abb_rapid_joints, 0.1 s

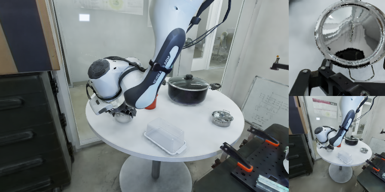R joints 36 47 -3 -100 -53 142 -57, 597 288 37, 38 -39 -84, -71 -71 0, 80. Camera 34 548 449, 74 -50 -44, -55 -83 2
MoveAbsJ [35.7,47.2,-3.1,-100.4,-52.7,141.7,-56.6], vmax, fine, tool0;
g_MoveTo 80.2;

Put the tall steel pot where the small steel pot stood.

MoveAbsJ [34.8,49.7,-3.3,-97.2,-52.7,142.1,-58.0], vmax, fine, tool0;
g_MoveTo 80.6;
